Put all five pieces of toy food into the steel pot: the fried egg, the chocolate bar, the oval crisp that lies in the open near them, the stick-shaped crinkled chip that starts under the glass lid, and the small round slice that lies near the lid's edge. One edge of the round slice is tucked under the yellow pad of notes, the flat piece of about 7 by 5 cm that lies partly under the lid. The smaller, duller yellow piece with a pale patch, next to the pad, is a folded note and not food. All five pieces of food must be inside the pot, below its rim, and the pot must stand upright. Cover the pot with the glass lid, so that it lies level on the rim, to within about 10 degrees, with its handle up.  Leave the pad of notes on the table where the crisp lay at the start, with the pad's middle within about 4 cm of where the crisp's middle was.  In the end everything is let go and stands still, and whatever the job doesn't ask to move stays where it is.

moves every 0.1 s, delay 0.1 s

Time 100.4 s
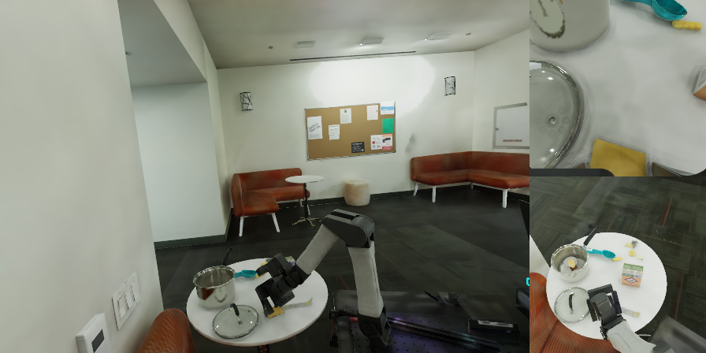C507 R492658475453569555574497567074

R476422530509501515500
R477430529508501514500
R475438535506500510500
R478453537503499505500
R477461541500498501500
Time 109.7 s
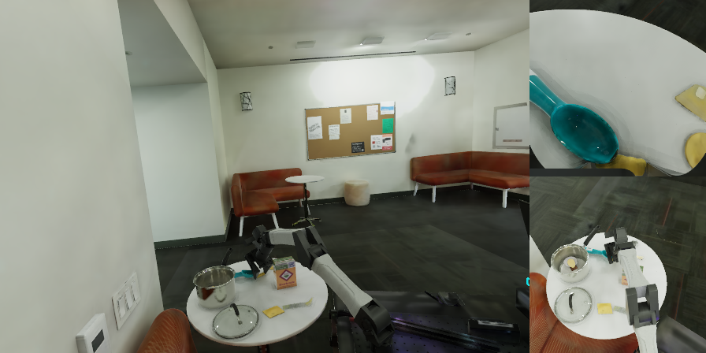C507 R478659542459580544572499569056

R500501499499500499491
R502501497498500499491
R502501497498500499491
R502501497
R502501497
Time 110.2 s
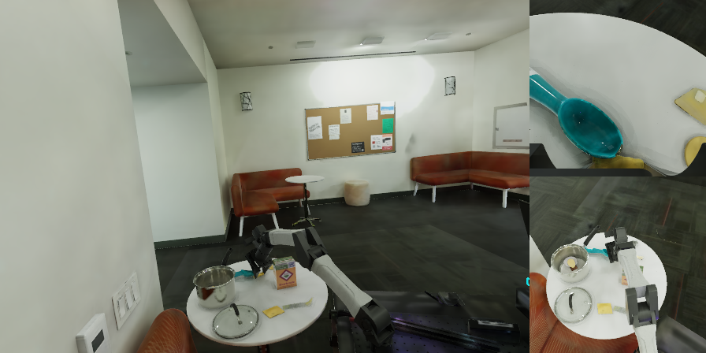C507 R478659542458580544572499569051

R501501497
R502501497
R502501497
R502501497
R502501497
R501501497
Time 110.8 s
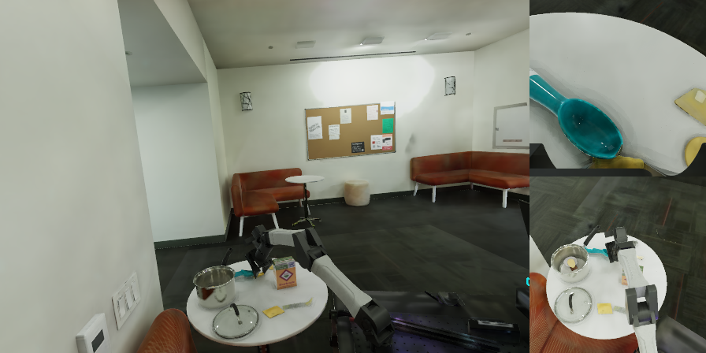C507 R478659542459580544572499569051

R501501498
R501501498
hold
hold
hold
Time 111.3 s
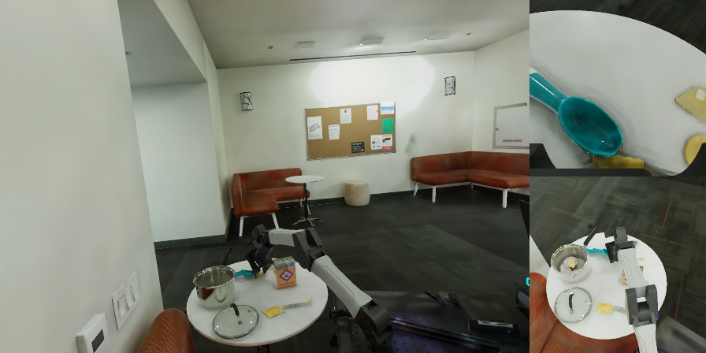C507 R478659542459580543572500569051

R498477502504500503490
R497453505509500506490
R498452503509500506490
R498451503509500506490
R494448509511500507490
R492448512512500508490
R487432505514499510490
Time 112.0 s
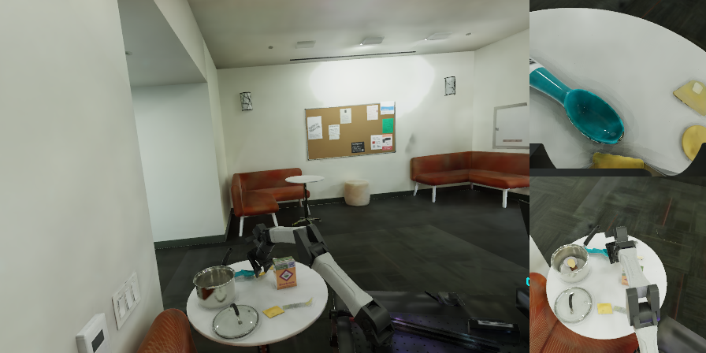C507 R479656540460581542572500569051

R481414498516499512490
R481417500516499512490
R481427505515499512490
R475428496516498513490
R471428486515498513490
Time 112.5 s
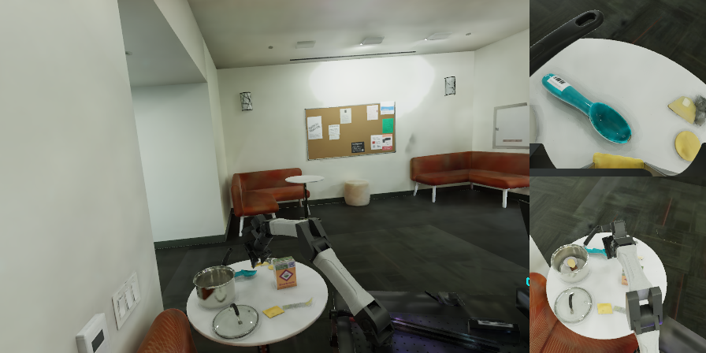C507 R476642538455576547571499570051

R462427476515496513490
R465430484515497513490
R463429484515497514490
R467439485513498512490
R468446483511498510490
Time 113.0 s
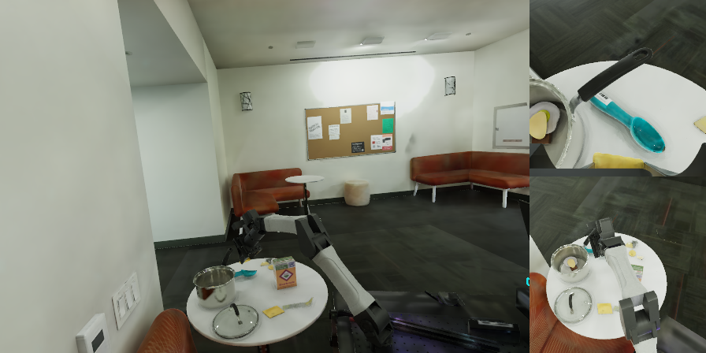C507 R464631527446569547566501575050

R471450485510499509490
R466457484510498509490
R461464484510498509490
R460475485509498508490
R466478493508500508490
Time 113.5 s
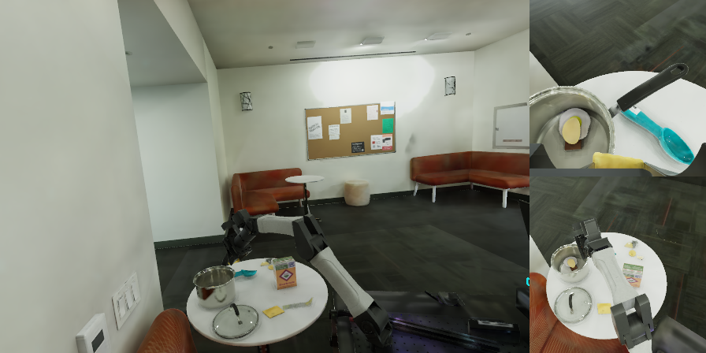C507 R452627518441567545562501579050

R465486496508500508490
R463495497508500508490
R459501494508500508490
R467495498507500507490
R466497500507499508490
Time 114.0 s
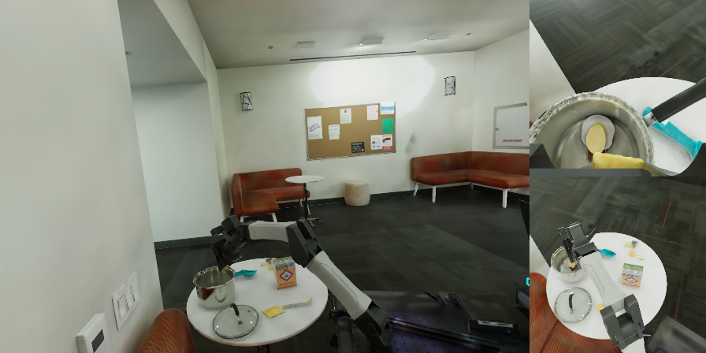C507 R441631511439566544559501581050

R467499504508499509490
R465504505508499509490
R472500508507500508490
R475502508507501507490
R477498508507501507490
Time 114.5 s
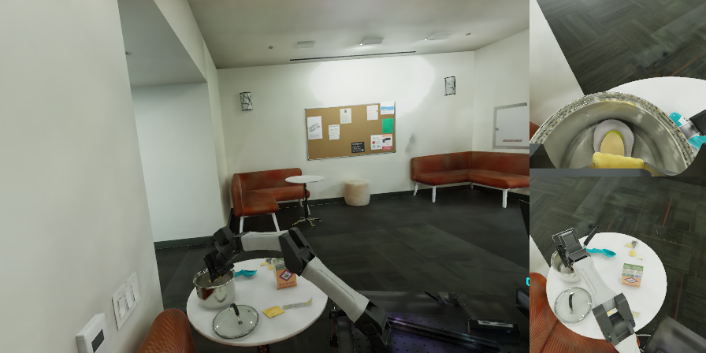C507 R432643508437566542556501583050

R477495509507501508490
R478493510507500508490
R481493510507500508490
R483489509507501508490
R484487508507501508490
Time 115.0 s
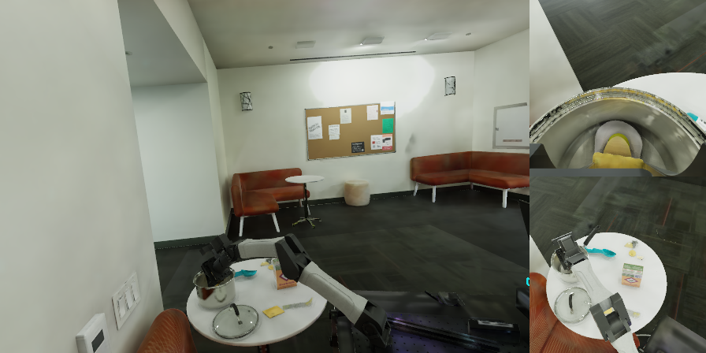C507 R430648509437565542556501583050

R484487508506500507490
R485490508506500506490
R485493507506500506490
R488495506505500505490
R488491506505500505490
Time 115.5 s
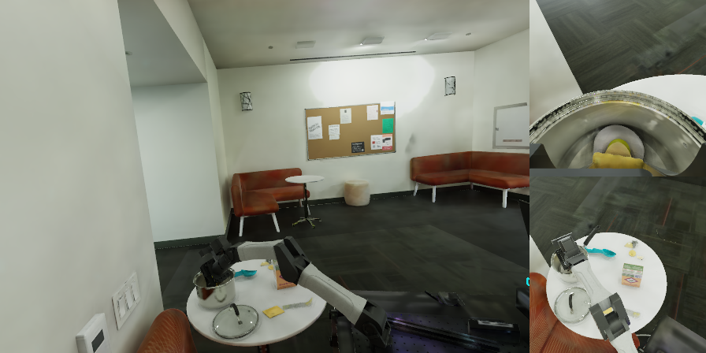C507 R428650510436564542556501583050

R488490505505500505490
R489490505505500505490
R491491504505500504490
R491491504505500504490
R491491504504501504490
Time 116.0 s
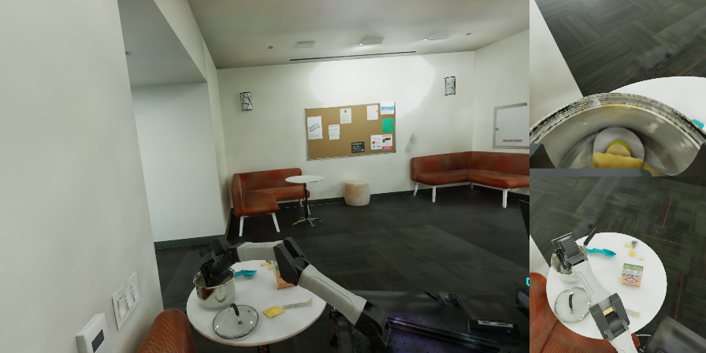C507 R427650510435563543556501583050

R491491504504501504490
R493491504504501504490
R495492503503500503490
R498493503
R501497502
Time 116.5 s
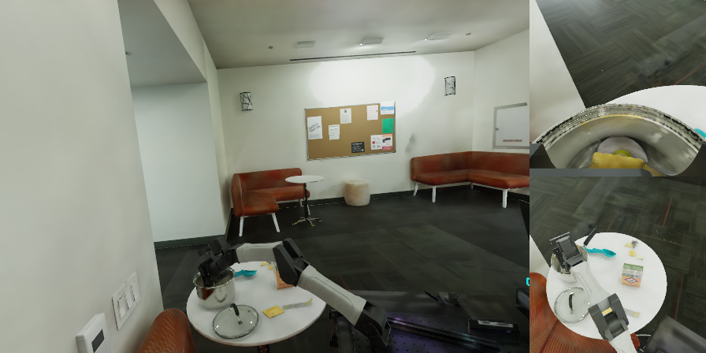C507 R424649511433559545556500583050

R502498501
R503499500
R503499500
R503499500
R502497500
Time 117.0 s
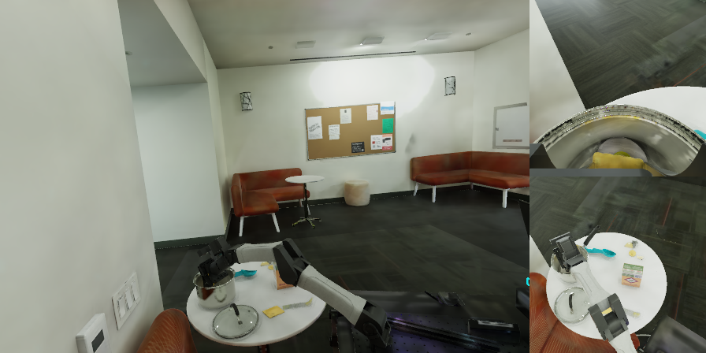C507 R424650511433559545556500583050

R501495500
R501495500
R501495500
R501495500
R501496500500500500519
R500496499500500500519
R500496499500500500515
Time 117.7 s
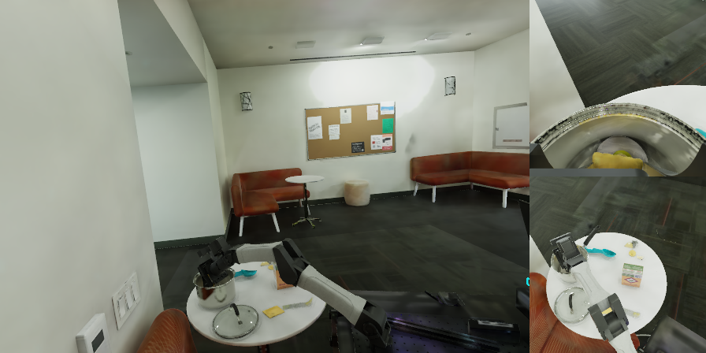C507 R424650511433559545556500583062

R500496499
R501496500
R501496500
R501496500
R501496500
R501496500
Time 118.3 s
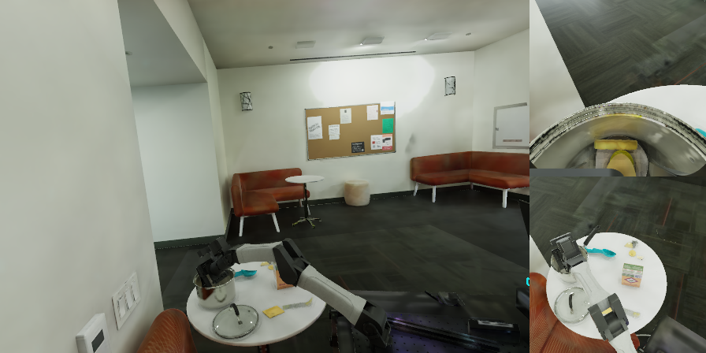C507 R424650511433560545556500583068

R500496500
R499495500
R499495500
R498472501503500504500
R497450503505500507500
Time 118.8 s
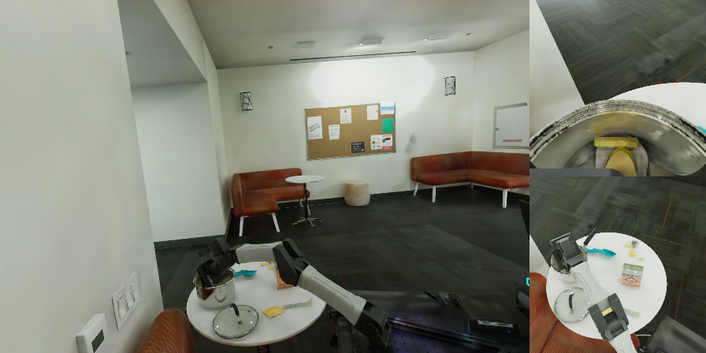C507 R425650511434560544556500583068

R497444503506500508500
R497446503506500508500
R505449503505501507500
R514453504504501505500
R523459501503500504500
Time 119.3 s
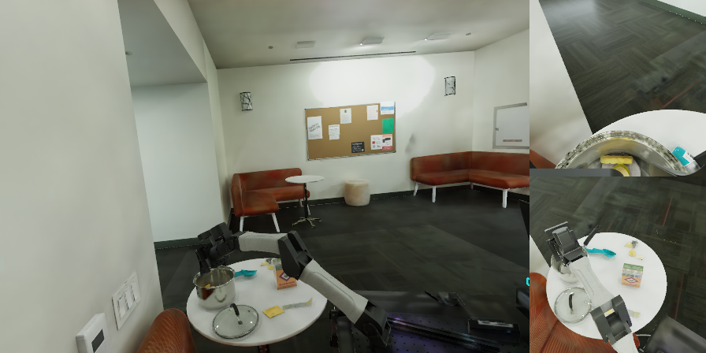C507 R425629511429551548556500583068

R527464500503499503500
R532476507503498503500
R532483514504497503500
R525493515503496503500
R523506521502495501500
